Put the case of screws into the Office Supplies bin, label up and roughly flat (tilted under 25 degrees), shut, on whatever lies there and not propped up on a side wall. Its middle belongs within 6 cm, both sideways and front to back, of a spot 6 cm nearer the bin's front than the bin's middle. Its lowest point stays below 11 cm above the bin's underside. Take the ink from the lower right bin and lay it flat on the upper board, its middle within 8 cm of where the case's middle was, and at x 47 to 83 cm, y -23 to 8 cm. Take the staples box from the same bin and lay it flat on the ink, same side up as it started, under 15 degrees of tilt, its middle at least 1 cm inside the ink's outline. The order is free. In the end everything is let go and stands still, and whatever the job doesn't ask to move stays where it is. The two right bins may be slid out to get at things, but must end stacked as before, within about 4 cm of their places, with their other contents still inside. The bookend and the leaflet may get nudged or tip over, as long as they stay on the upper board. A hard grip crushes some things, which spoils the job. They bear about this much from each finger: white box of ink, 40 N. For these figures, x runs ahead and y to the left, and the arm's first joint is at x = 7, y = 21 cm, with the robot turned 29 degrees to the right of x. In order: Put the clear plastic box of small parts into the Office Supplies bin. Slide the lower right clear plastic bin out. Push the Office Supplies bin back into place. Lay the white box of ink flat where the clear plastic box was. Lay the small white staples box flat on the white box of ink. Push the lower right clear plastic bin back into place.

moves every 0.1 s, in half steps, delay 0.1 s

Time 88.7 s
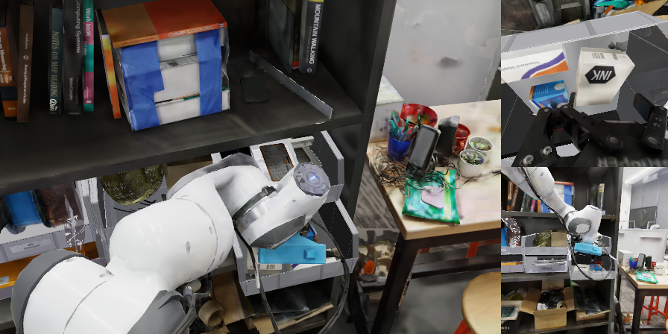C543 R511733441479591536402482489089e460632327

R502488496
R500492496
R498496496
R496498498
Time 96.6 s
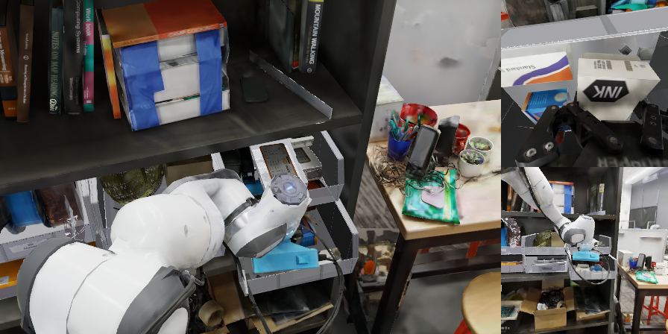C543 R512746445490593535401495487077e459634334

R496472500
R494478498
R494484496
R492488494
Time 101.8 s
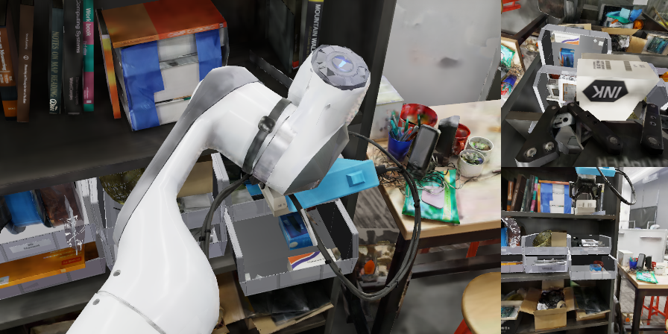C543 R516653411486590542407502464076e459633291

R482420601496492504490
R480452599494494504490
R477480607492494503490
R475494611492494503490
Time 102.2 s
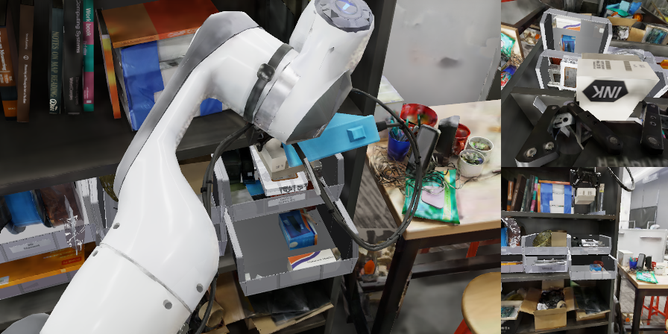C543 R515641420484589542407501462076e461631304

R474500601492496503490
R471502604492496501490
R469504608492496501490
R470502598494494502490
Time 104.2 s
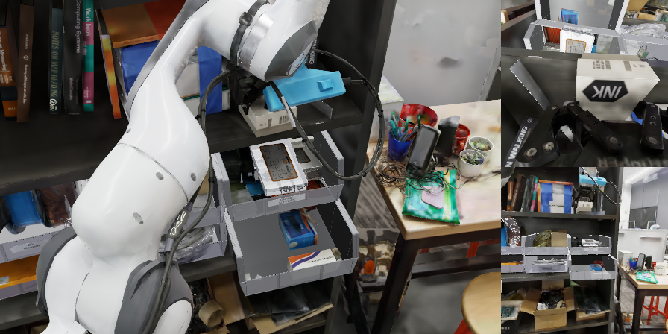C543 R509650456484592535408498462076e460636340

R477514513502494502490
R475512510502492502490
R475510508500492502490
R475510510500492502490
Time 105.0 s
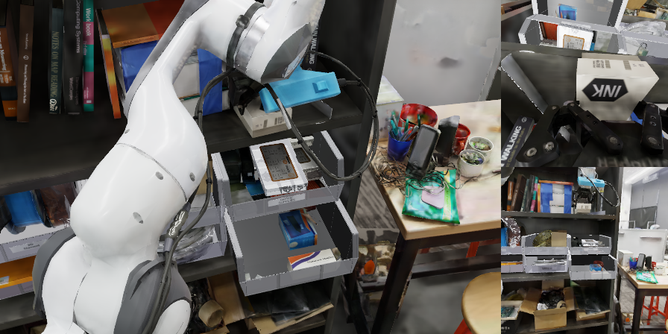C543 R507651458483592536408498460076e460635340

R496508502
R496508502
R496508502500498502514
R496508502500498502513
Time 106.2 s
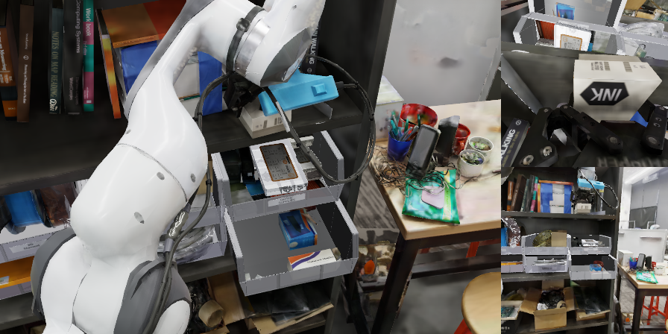C543 R506653458481592535409497459089e460635339

R504496502
R508480493
R511464483
R514448473
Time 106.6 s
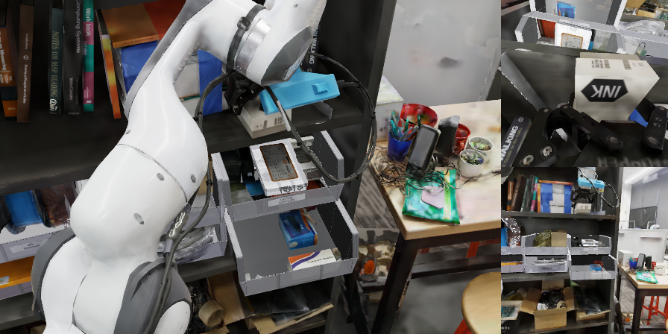C543 R506651458481591537409497459089e460635339

R514440467496502498500
R517448455496506498500
R520458445496508498500
R525472415498516498500
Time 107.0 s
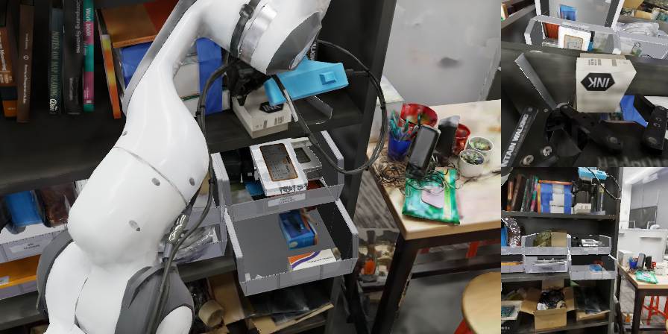C543 R508642452482590538408498460089e461635337

R530480382500522498500
R531500358500534500500
R524520347504540504500
R513546355506546506500
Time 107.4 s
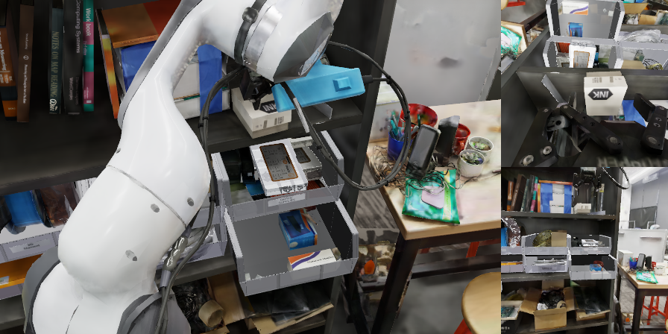C543 R517637438490591541404502473089e461632326

R507566366504548506500
R503584386502550504500
R504592402502552502500
R507604426500554502471
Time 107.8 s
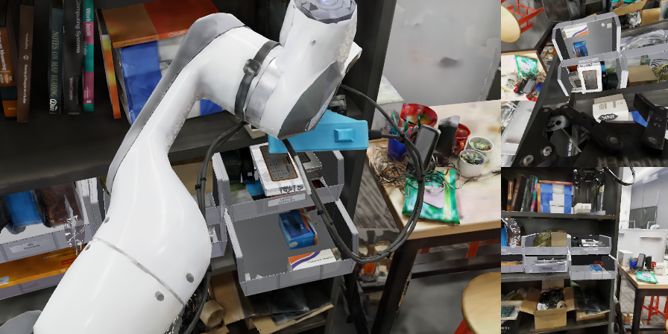C543 R522641420499590544400499498089e459631302

R510610443498556502471
R510618463496556502474
R513622479496556502484
R515626491494558502494
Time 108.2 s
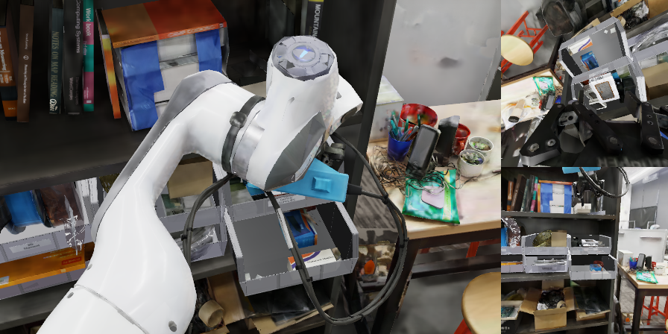C543 R524654413508590544403496525063e454633290

R516626495494558502500
R516624497494558502500
R518622497494558502500
R522622497494558502500
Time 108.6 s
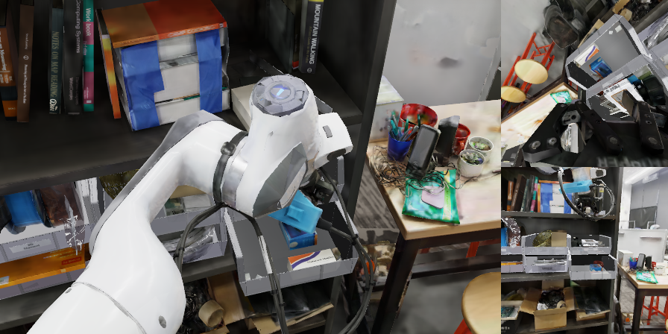C543 R526671413516591539414493551060e449633290

R524622502494558502500
R528628508492558501500
R527634516492558501500
R530644528492556501500
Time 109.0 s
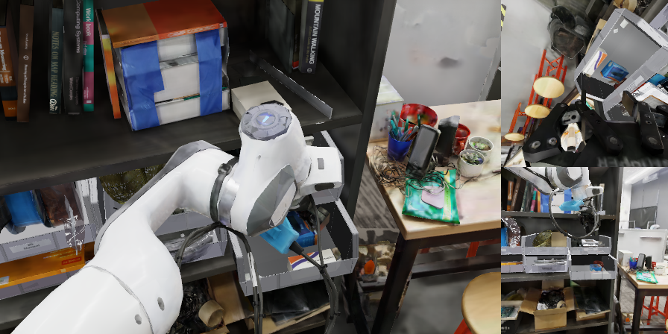C543 R528688415523592532432492573060e447632294

R530650540492552501500
R531654552492546501500
R530654560492542501500
R532650564492538501500
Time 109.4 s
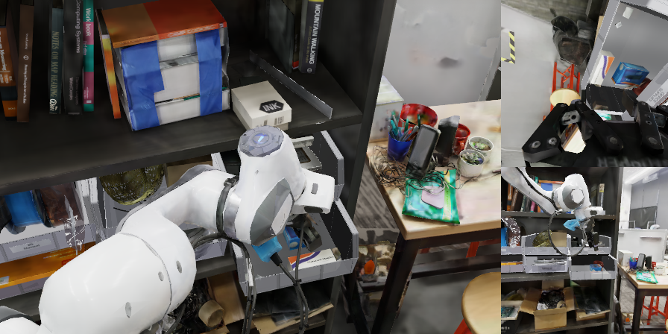C543 R531709421526594523453491588060e449630307

R532646566492536501500
R530626562492530501500
R530606558492526501500
R527566542494518498500
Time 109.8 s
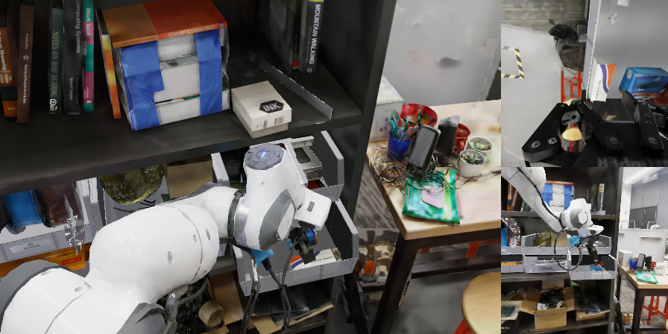C543 R532732431526595516470492595060e456631324

R524534526496510496500
R519510513496506496500
R514498503496502496500
R510496501
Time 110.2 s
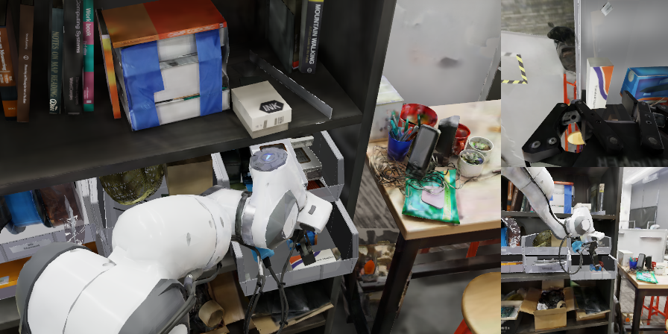C543 R534736434526595515474492596060e459633331

R508500497496502496500
R506502496
R502504496
R500504496
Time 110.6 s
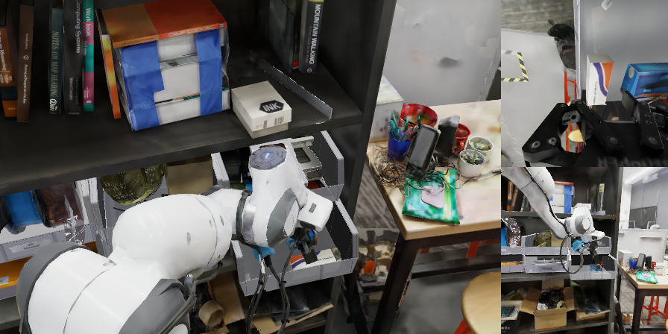C543 R535736434528595514474493596060e459633331

hold
hold
hold
hold
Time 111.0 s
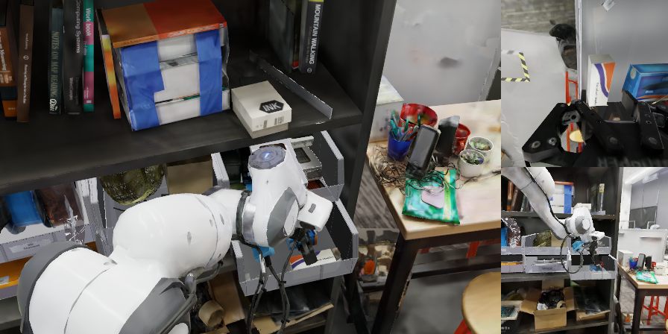C543 R535736434528595513475494597060e460633331

R504514504
R505528508
R509540513
R511546517
R500500500500500500500
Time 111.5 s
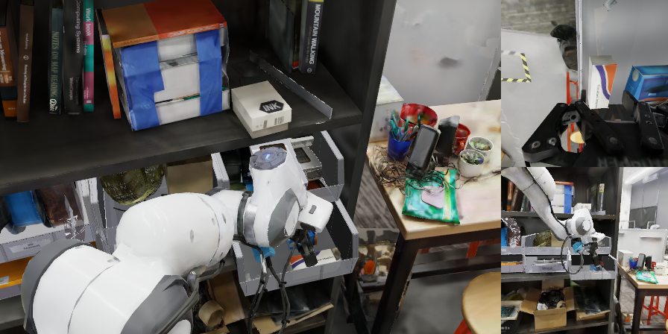C543 R536738434528595512475496597060e460633332

R500500500
hold
R498500498
R496500502
R496498506
R495502508502498500500
R497504512
R499518512
R503528512
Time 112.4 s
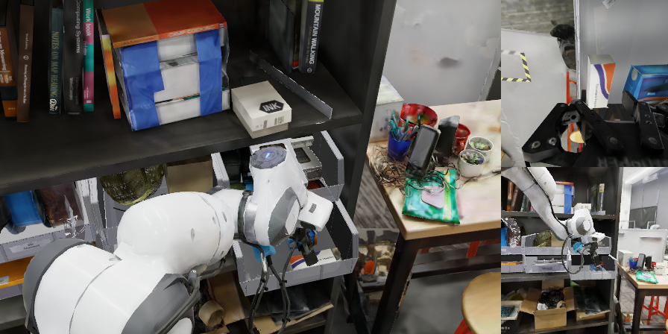C543 R536738435528595512475496597060e460633333

R507538512
R509546509
R508540505
R510540501
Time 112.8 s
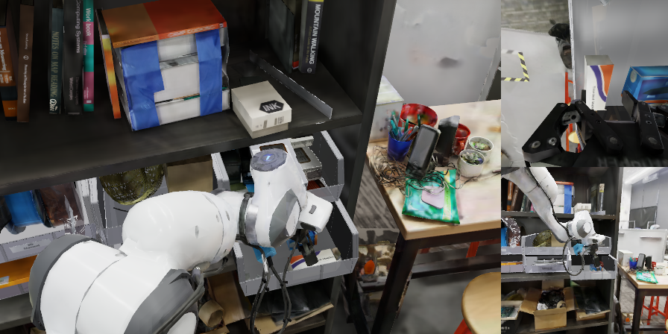C543 R536741437528595512474495596060e461634335

R512534499
R512522499
R512518499
R512518499
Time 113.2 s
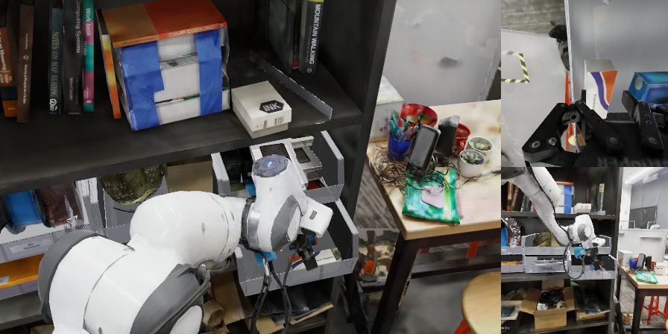C543 R536746437527596511474496596060e463635338

R514518499
R512516505
R509518509
R507518508
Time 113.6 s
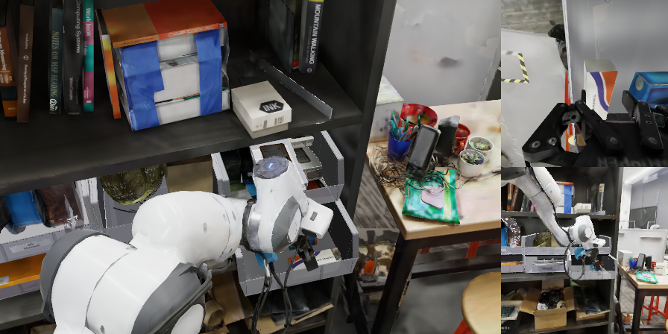C543 R537747437528595512474496596060e463636339

R508516506
R506516504
R504514502
R504514500
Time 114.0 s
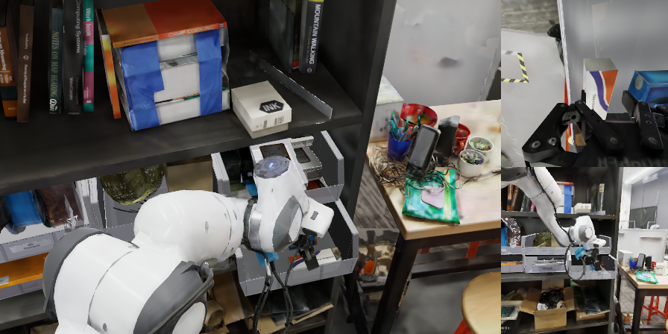C543 R537747438528595512474496596060e464636339

R504514500
R504514500
R502514498
R502514498
R502512496
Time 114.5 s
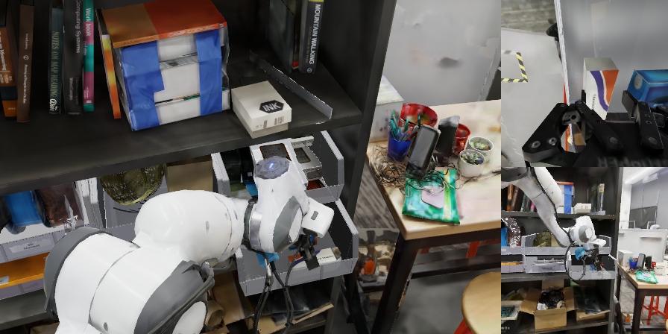C543 R538747439528595513474495596060e464636340

R500512494
R499512492
R499512492
R499512492
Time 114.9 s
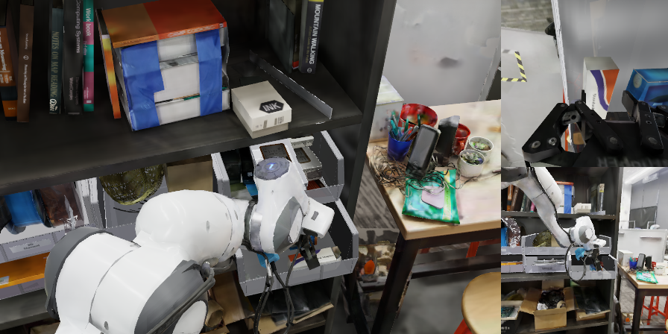C543 R538747439528595513474494596060e464636340

R499512492498500500460
R499512492498500500460
R499512492498500500460
R494508494498500502460
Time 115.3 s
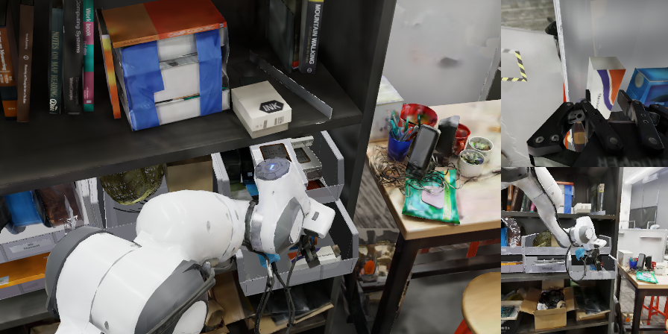C543 R539747439529595513474495596042e464636340

R486510497498498502463
R486510497498498502466
R486510497498498502466
R486510497498498502466
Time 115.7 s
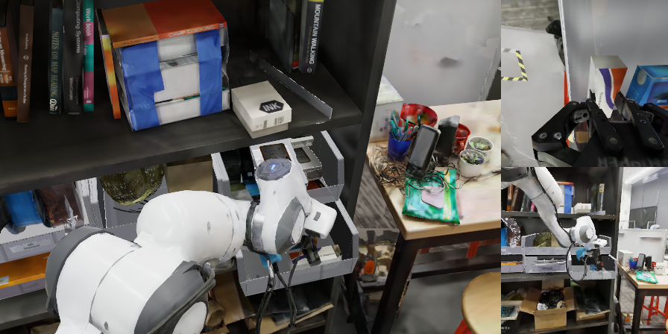C543 R540747438529595513474495596035e464636340

R486510497
R486510497
R486510497
R486510497
R486498495
R486486493
R487474491
R487462489
R487462489
R487462491
R488464493
R488464495
R490468497
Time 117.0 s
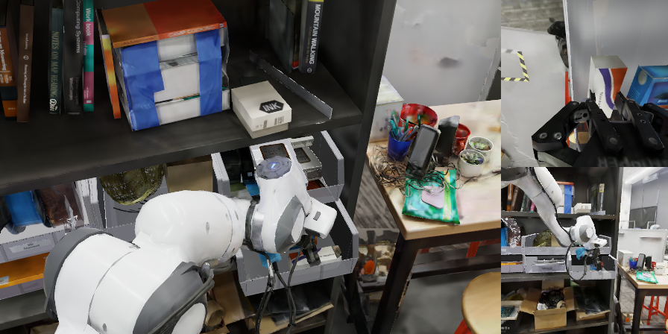C543 R539746437529595512474496597035e464636339

R490476497
R494488500
R496500500
R498508502
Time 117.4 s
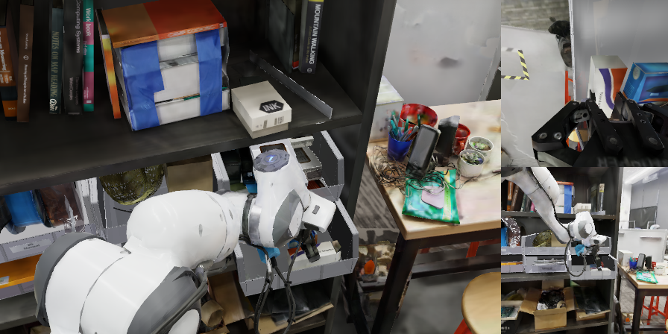C543 R538741437529595512473496596035e462635336

R498510502
R498510502
R500510502
R500508502
